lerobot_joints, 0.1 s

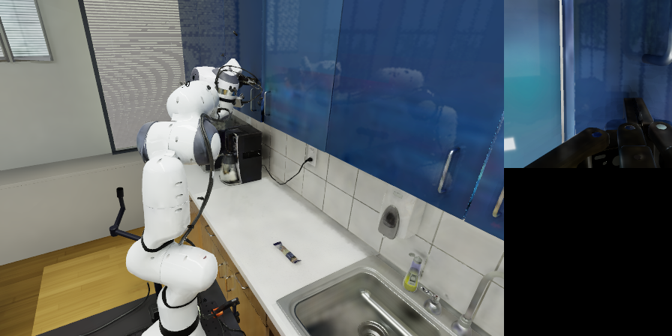R joints 47 6 3 -84 -74 151 72, 542 558 758, 92 37 -14, -37 93 -2, 0. Camera -70 -620 941, 41 81 -42, 89 -45 0
{"j1.pos": 46.7, "j2.pos": 5.6, "j3.pos": 2.8, "j4.pos": -83.9, "j5.pos": -73.7, "j6.pos": 151.2, "j7.pos": 72.1, "grip.pos": 0}

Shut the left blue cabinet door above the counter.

{"j1.pos": 45.5, "j2.pos": 7.8, "j3.pos": 2.4, "j4.pos": -81.6, "j5.pos": -70.8, "j6.pos": 154.1, "j7.pos": 70.0, "grip.pos": 0}
